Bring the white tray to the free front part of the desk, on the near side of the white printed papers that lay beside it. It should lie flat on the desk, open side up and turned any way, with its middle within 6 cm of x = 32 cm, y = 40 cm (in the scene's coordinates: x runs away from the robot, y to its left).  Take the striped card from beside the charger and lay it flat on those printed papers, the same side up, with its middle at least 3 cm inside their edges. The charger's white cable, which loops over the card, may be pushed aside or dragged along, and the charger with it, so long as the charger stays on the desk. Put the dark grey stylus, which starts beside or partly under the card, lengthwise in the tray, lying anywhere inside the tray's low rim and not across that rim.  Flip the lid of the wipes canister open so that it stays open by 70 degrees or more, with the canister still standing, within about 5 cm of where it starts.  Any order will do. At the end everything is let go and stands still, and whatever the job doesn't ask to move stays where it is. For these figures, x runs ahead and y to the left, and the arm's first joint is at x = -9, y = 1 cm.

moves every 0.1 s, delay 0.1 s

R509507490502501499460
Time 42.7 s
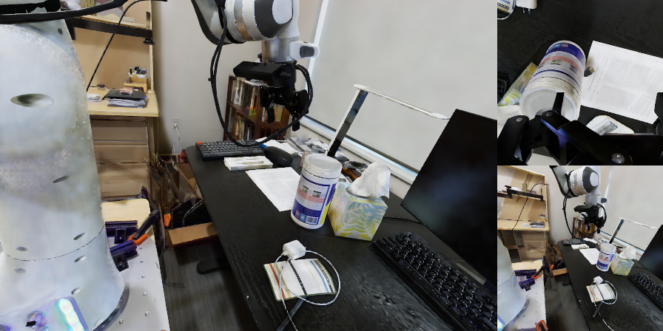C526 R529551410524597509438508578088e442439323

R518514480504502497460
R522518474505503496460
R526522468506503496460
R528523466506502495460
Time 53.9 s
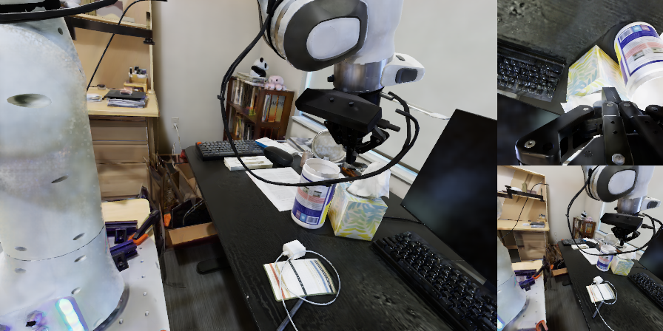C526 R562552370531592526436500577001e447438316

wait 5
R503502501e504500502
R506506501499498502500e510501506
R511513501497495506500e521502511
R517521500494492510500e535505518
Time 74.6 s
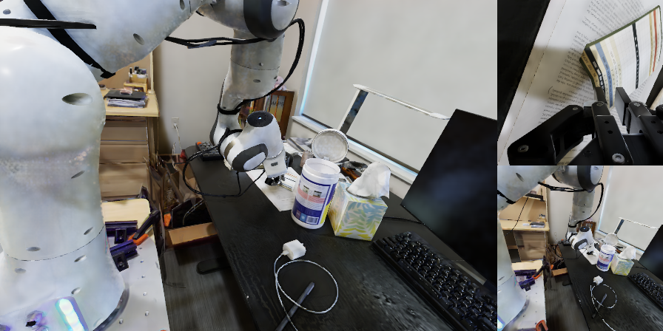C526 R544614451537579549548439563019e490482368

R489498485492500505500
R487486483490500506500
R489459485486499509500
R489435488483499511500
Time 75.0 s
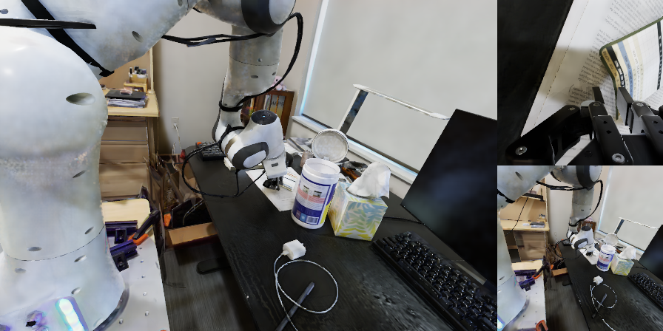C526 R542617448531585542552448567021e487479368

R491439493488499508500
R491452497494500503500
R492477495
R496498488498502500500
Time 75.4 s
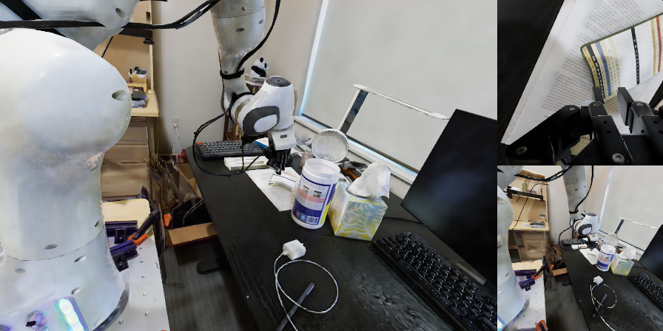C526 R541601448522592533554460574021e473466368

R499505488498503499500
R501503491
R501500497
R500498501
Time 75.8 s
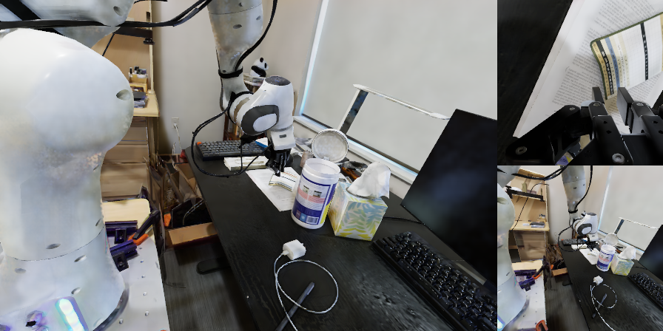C526 R540602445522593531556462574021e471465367

R500497503
R501498502
R502498501
R502499500
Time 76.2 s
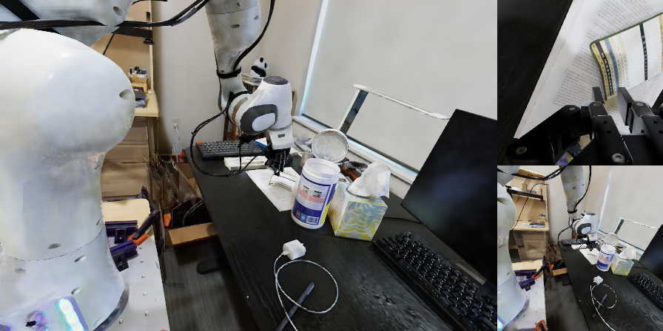C526 R540602445523592531556461573021e470465368

hold
hold
hold
hold
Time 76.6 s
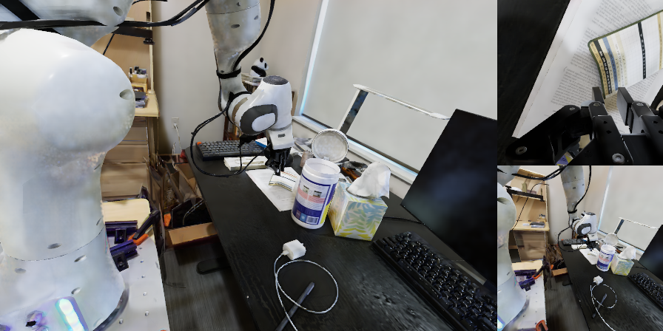C526 R540601445524592531556461573021e470465368

R498500505500498501500e502501500
R491502520499492501500e501505504
R481503541497485501500e501511510
R469506565495476502500e500519518
R460509582493470502500e500527525
R454512591490466501500e499536531
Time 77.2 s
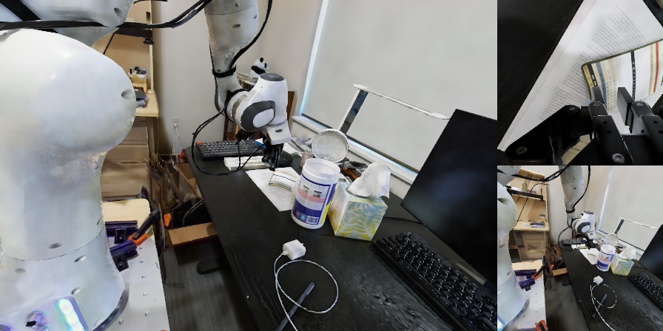C526 R533601455519593532544463582021e469467370

R452514591488462498500e499542534
R453515586485461495500e498548536
R458515578484462492500e497551535
R466513568483465489500e496553534
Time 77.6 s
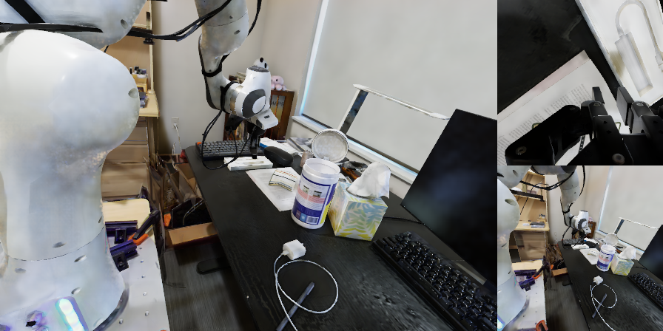C526 R516602480510596526509473596021e467475378

R476510559484469487500e495553531
R485507549485473486500e495551527
R494505540487478487500e496547523
R500503530489483489500e497541518
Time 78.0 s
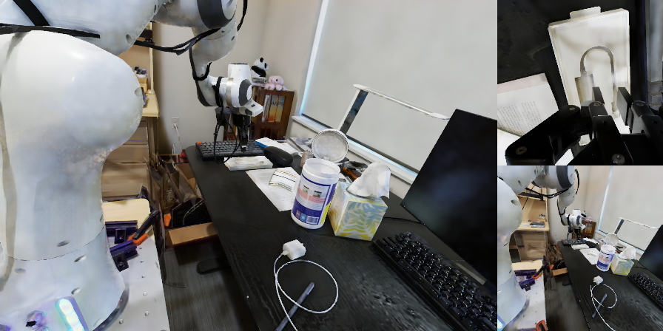C526 R505603496517597515476489596021e463485385

R505503521492489492500e500533513
R507503513495493495500e502524508
R508504507496496497500
R508504503497497499500
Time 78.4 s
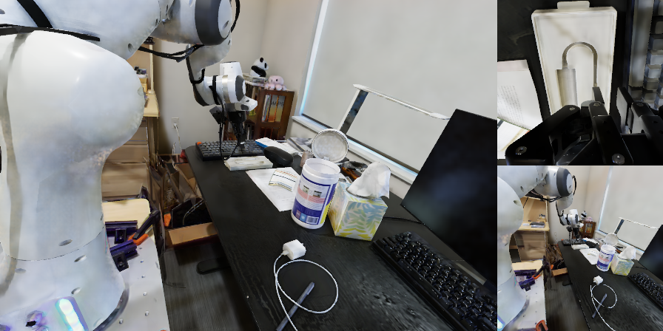C526 R503603502524597511465497594021e462492389

R506503501497498500500
R505503500497498500500
R505503500497498500500
R504502500
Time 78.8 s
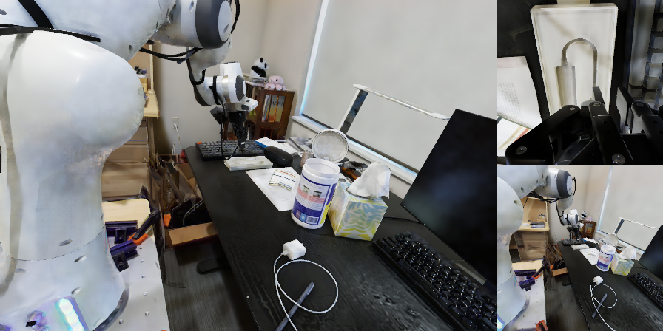C526 R504603502524596510464499593021e462494389

R503502501
R502502500
hold
hold
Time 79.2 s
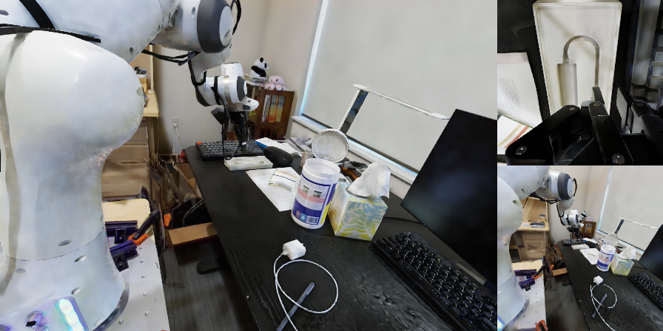C526 R505604503524597509463500593021e463495389

hold
hold
hold
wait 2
R505509499500500500540
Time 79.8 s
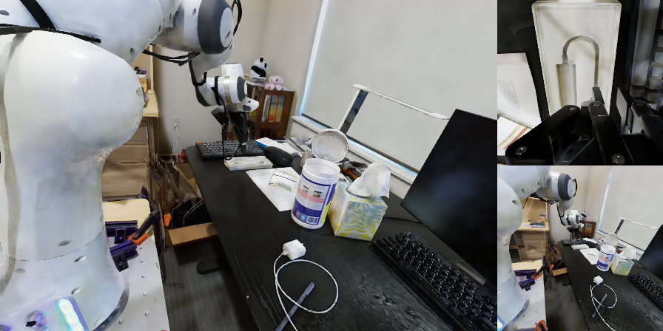C526 R505604503524597509463500593021e463496389

R511518499500499500540
R515527499500499500540
R517531501501499500530
R514526504502499499521
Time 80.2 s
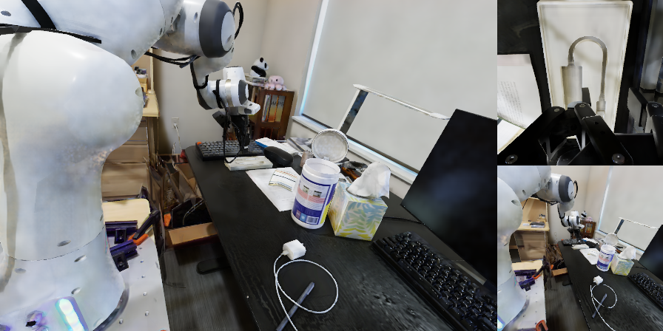C526 R507608501523597508463502593047e464498390

R511522508502499499511
R508518509503499499500
R506515510503499499500
R505511509503499499500
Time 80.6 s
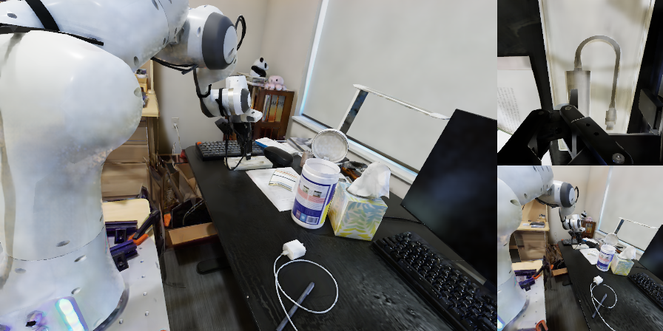C526 R510615501523597507463502593064e466503391

R505510509503499499500
R505509509503499499500
R506510508503499499500
R506511508
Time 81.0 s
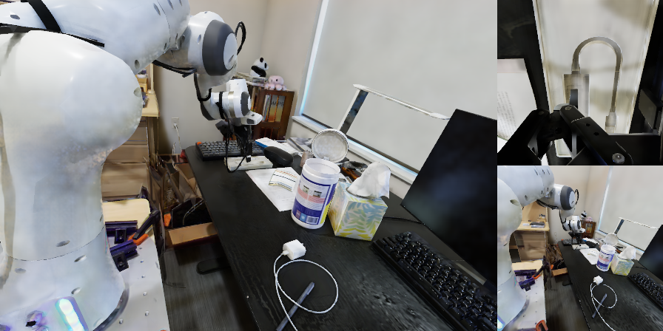C526 R511618501523597507463502593064e466506391

R506512508
R505509508
R504506507
R503503507
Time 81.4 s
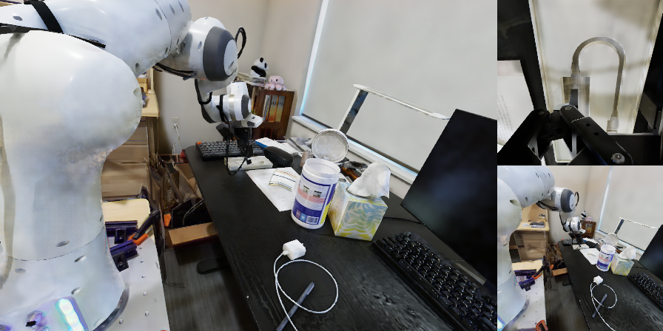C526 R511620501524597507463502593064e466509391

R503502507
R503501506
R503502506
R502502504
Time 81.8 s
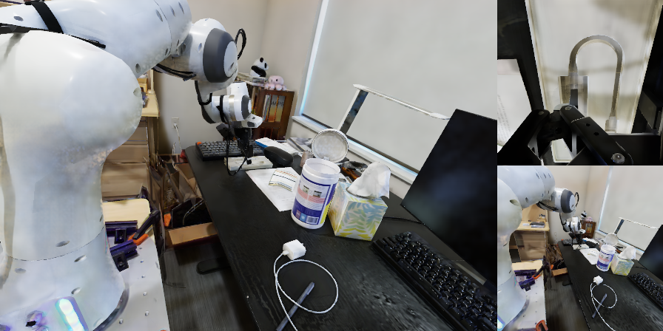C526 R512620502524597508462501593064e466509392

R502502503
R502501501
hold
hold
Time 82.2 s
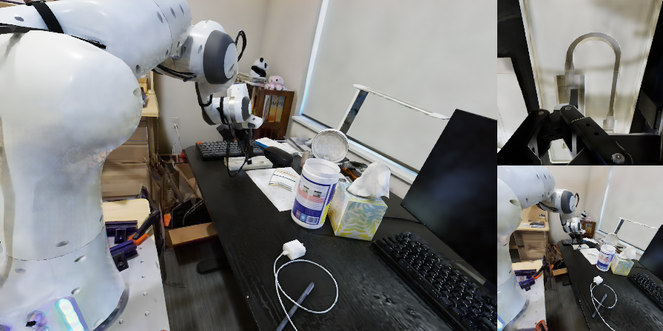C526 R512621503524597510462500592064e466510392

hold
hold
hold
R498500500500500500460
R499500500500500500460
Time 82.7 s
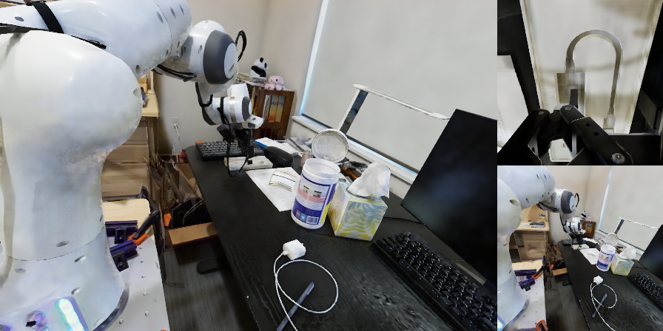C526 R512621503524597510462500592062e466510392

R499500500500500500460
R499500500500500500460
R498500499499500501460
R498500499499500501460
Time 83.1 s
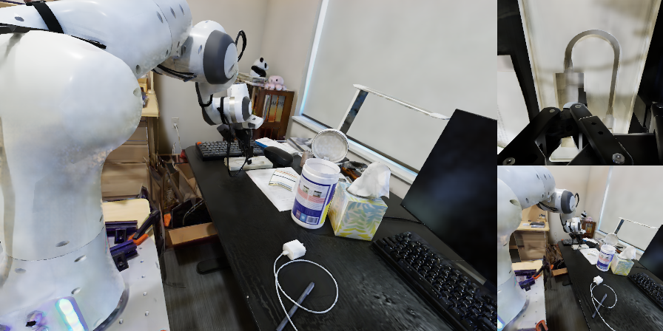C526 R512621503524596510462500592049e466510392

R499500499499500501460
hold
hold
hold
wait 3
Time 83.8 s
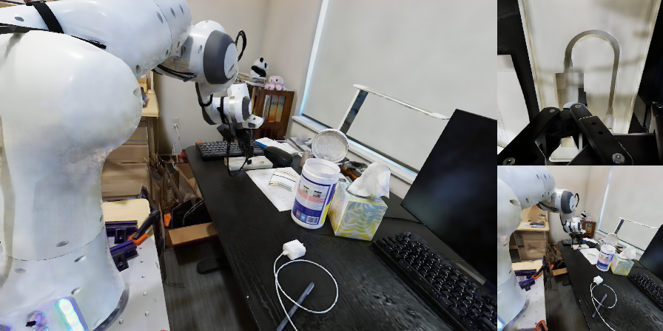C526 R512621503524597510461500592049e466510392

R499486500
R499472500
R496463493500498500490
R493457486500495500490
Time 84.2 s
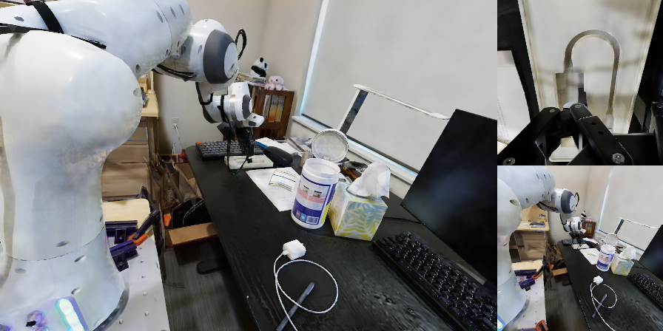C526 R513618504524597510461500592049e466509391

R487464474499488500490
R483473464499481501490
R479484456500476501490
R478491449500473501490
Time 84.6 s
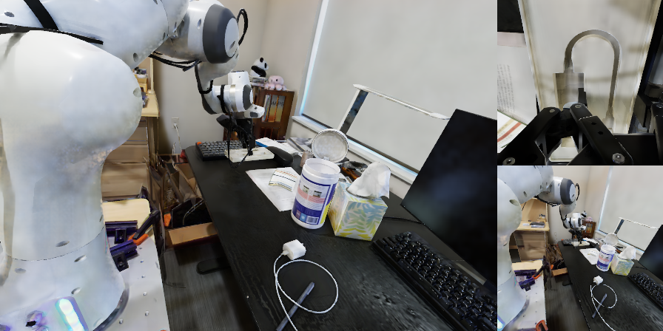C526 R511609502523597512451500587049e466498389

R477493445500472500490
R475492444500471500490
R474490444501471500490
R473489445501471500490
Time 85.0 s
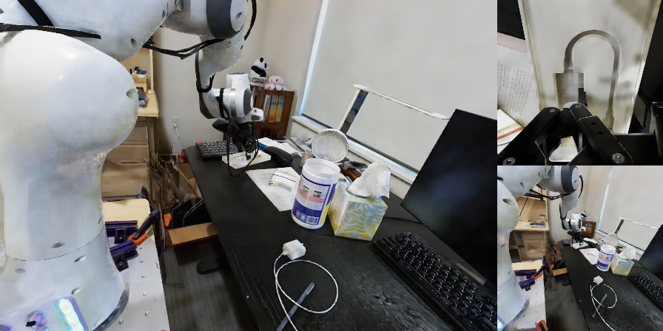C526 R507611490518597517430501571049e469486383

R473488446501471500490
R472488447502470500490
R472488448502470500490
R472488448502470500490
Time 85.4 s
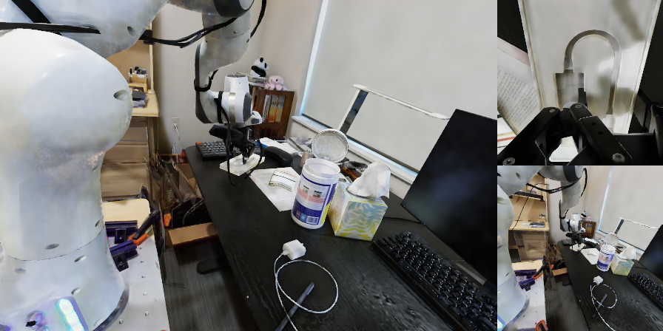C526 R502611478512597520413501549049e473477376

R473487449502471500490
R473487450503471500490
R473486451503471500490
R473487452503471500490
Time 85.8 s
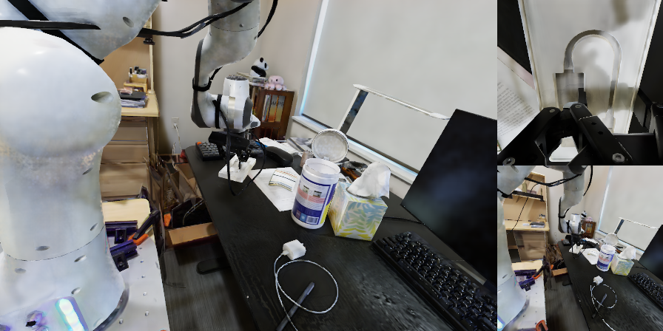C526 R497611465505597523403500524049e478471369

R474489454503470499490
R475491457503470499490
R478498463504476499490
R481503471504481499490
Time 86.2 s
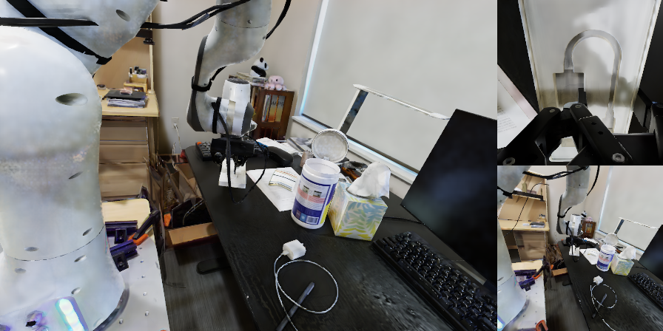C526 R492612454498597523400499496049e483468362

R484503479504487499490
R485504488504492499490
R488505495504495500490
R491507497504496499490
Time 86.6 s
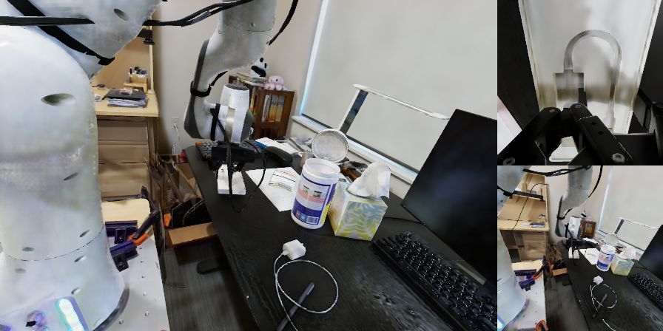C526 R489616447495597522401499485049e485468360

R492507499504497499490
R492506501504497499490
R491503502504498499490
R492502504504498499490
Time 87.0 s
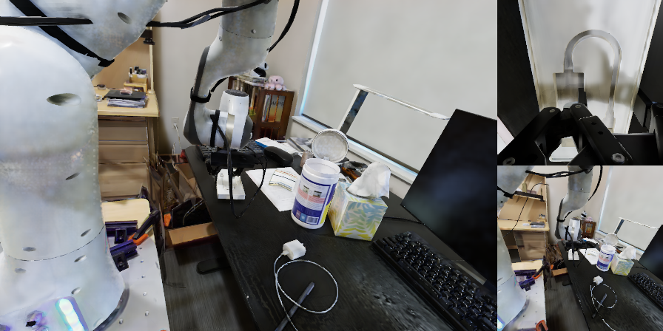C526 R489619446495597522401499484049e486470361

R493502505504498499490
R493503504503499500490
R493502503503499500490
R492501502
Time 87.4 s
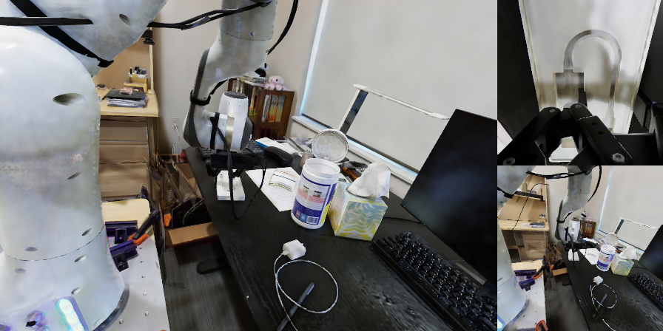C526 R489620446495597523401499483049e486471362

R492501502
R492500502
R492500502
R493500501
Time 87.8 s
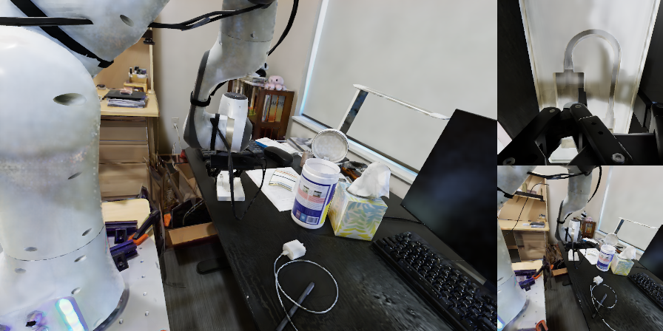C526 R489621446495597524402500483049e486471363

R494499501
R495499500
R496499499
R498499498
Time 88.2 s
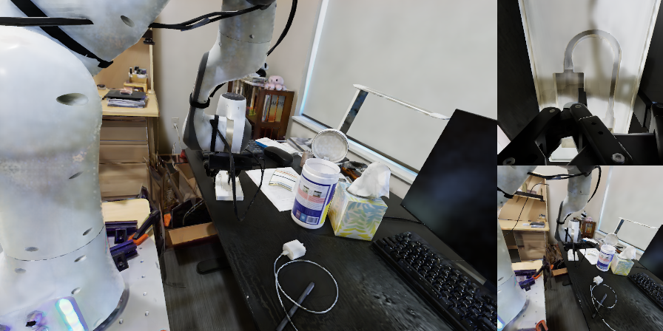C526 R487621447495597525402500482049e485471363

R500499498
R500499498
R500499498
R500499498
R500499498
R501499498
R501499498
R501499498
R501499498
R501499498499500500515
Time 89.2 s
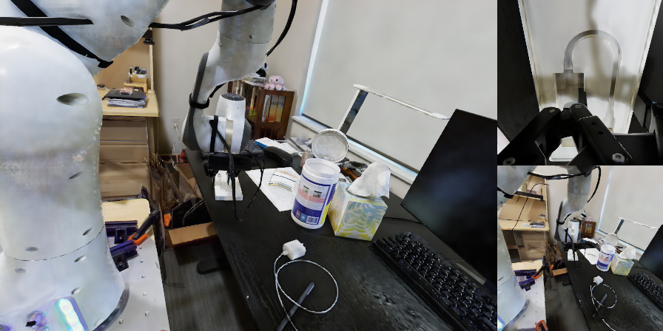C526 R487621447495596526402500482049e485471363

R501498498499500500514
R501494498499500500514
R501489499500500500508
R502473502
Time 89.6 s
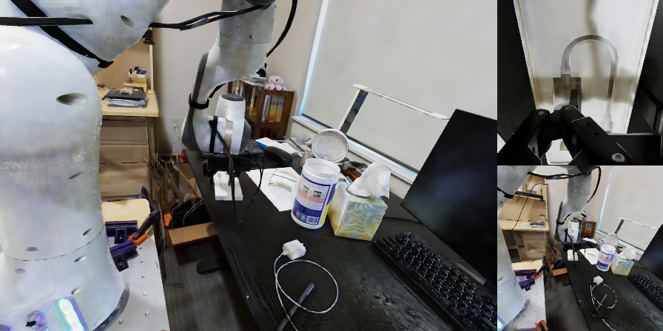C526 R487621446495597525402499482063e486471362

R502458503
R503462502
R504472500
R503484499
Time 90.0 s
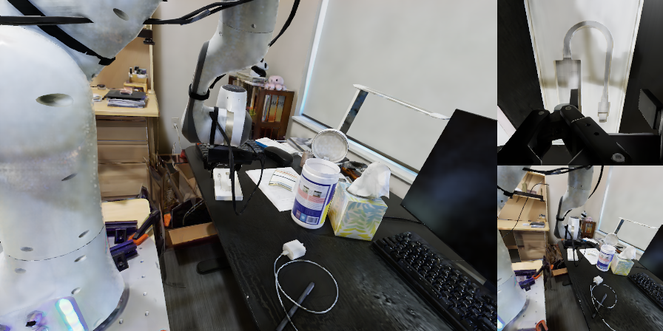C526 R487614447495596527401499483063e486467359

R500492500
R500494501
R501494502
R502494503
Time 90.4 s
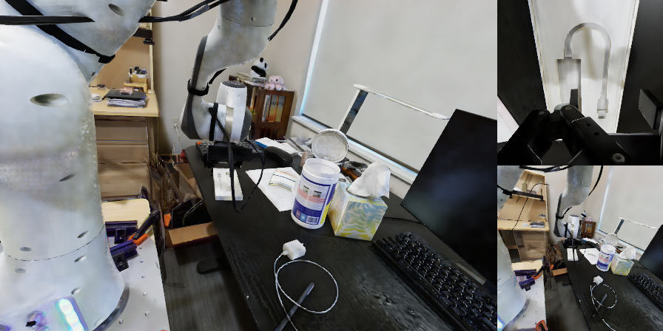C526 R487612446495596526401499483063e485465357

R502495502
R502497502
hold
hold
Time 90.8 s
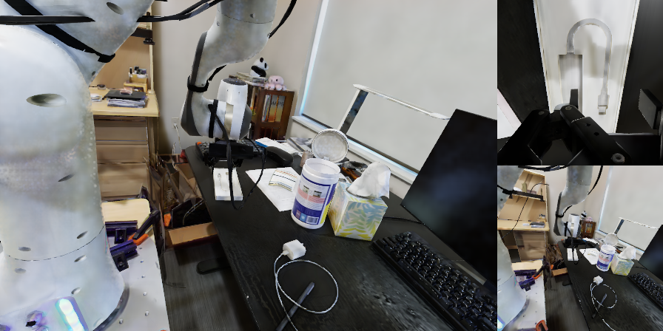C526 R487610446495597526402500482063e485465356

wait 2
R514501491499503499500e501498496
R550501462495510498500e504491482
R595499416491520497500e505480462
R584497423493517497500e503481466
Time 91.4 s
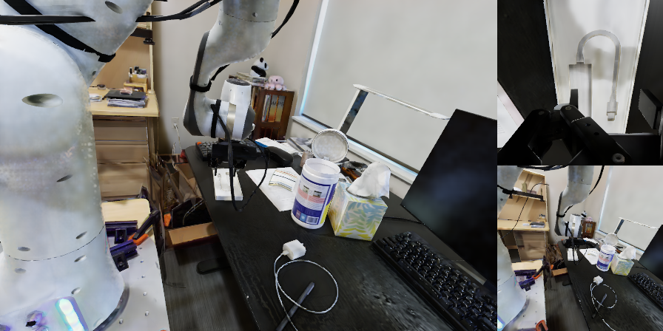C526 R494611442497597523401499488063e486464354

R602492380490524497500e499473451
R563492411493517498500e494478465
R572488368490526499500e486471453
R545489403493519500500e486478467
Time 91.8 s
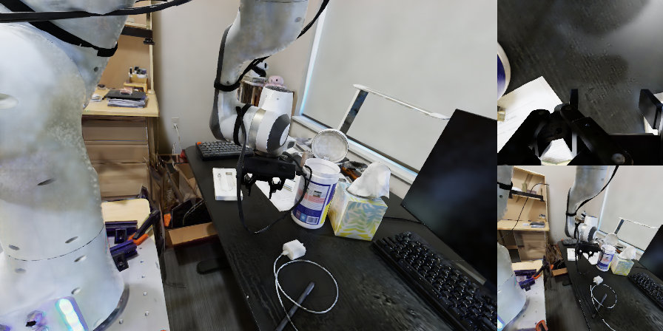C526 R524611411503599514401501510063e488458341

R549485359492527501500e478472456
R530487398494520501500e480479469
R524483364493527502500e472475461
R510481352494531503500e465474460
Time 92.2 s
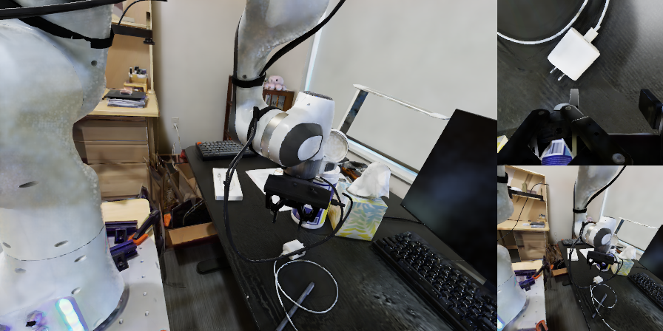C526 R539608375503600505406501535063e485452329

R502484386496524502500e470480471
R493484397497522501500e468481475
R488486431498516501500e473486485
R489490460499510501500e480490493
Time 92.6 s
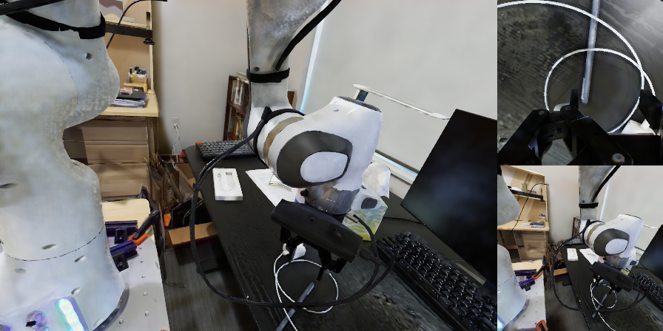C526 R541605337500600501419499559063e478447319

R494492481499505500500
R498494495
R501496500
R502497500
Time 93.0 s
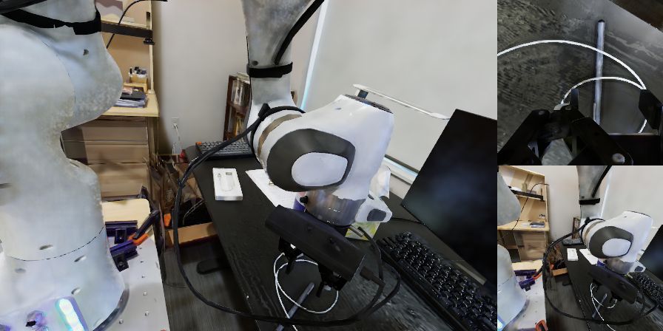C526 R539603330499600500423499564063e474445317

R502497500
R502497500
R501498500
hold
hold
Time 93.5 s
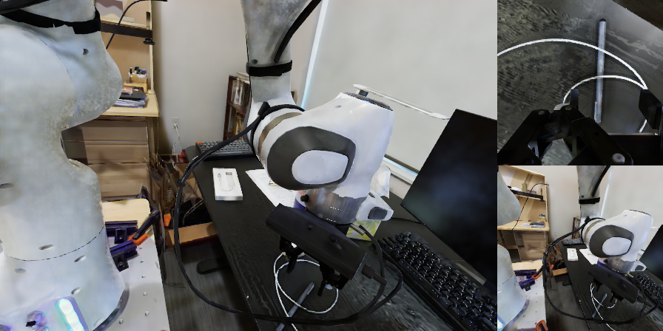C526 R539603330499600500423500564063e474445318

hold
hold
hold
hold
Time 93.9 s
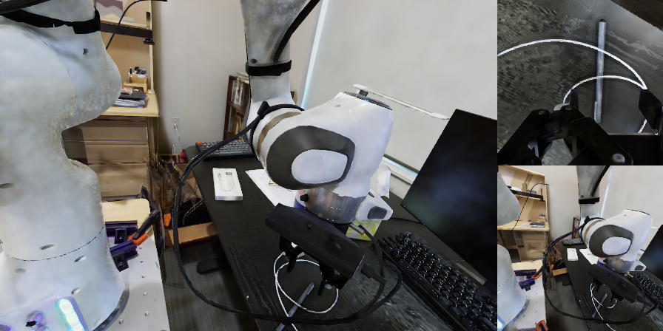C526 R539603330499600500423500564063e474445318

hold
R504509505495500504460
R507518508490500509460
R512526512485499512463
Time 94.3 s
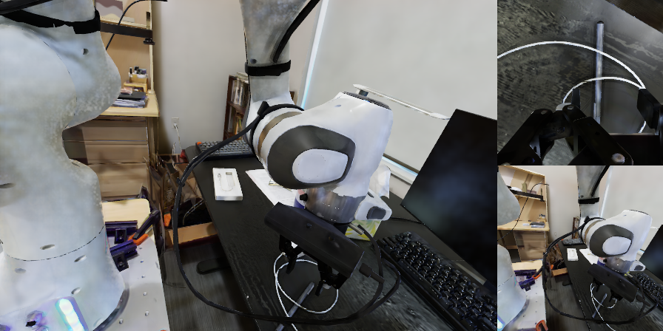C526 R538603330497600498424500565055e474445318

R518533514483499514473
R518531510487499511483
R518533506489499509493
R516532502490499508500
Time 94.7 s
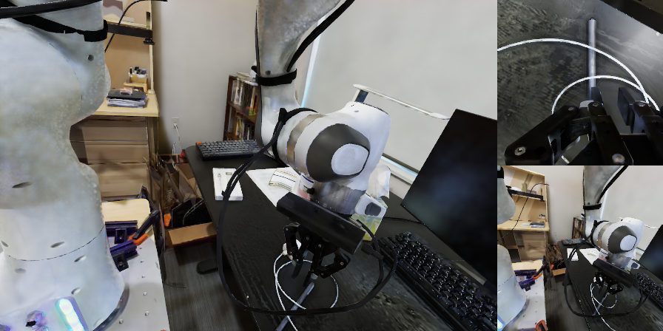C526 R539607335486598484424499565023e482450323

R515530499490499508500
R513524500492499506500
R512523499494498504500
R510521498496498502500
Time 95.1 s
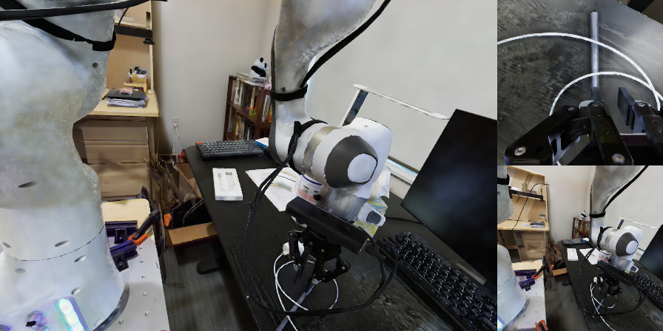C526 R541613336479595477424499565023e490455326

R508520496497498501500
R506520495
R506520496
R506520497
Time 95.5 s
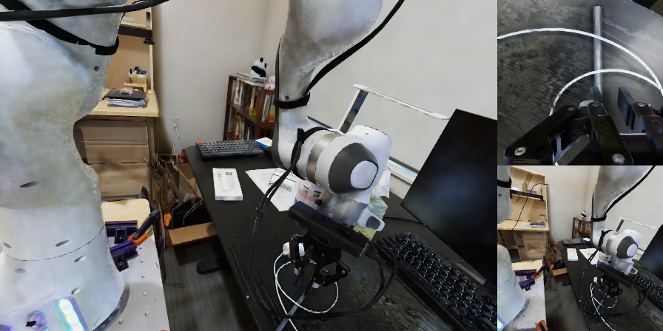C526 R542616336477594475424499565023e493458327

R507517498
R507515499
R508513499
R507512498
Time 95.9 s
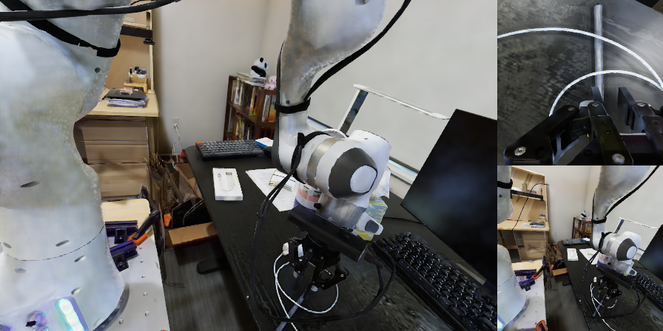C526 R542618336477594475424499565023e494459328

R507511498
R507511498
R506511499
R504509500
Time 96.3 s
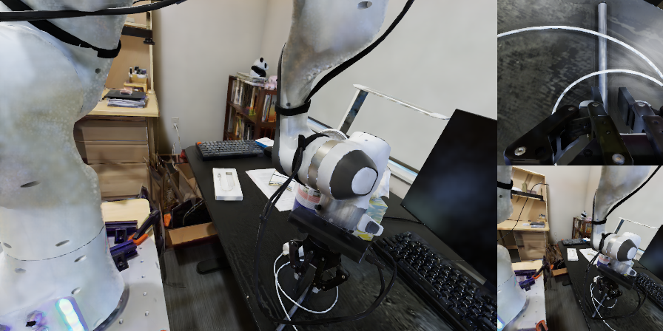C526 R543619336477594474424500564023e495460328

R503505500
R501502500
hold
hold
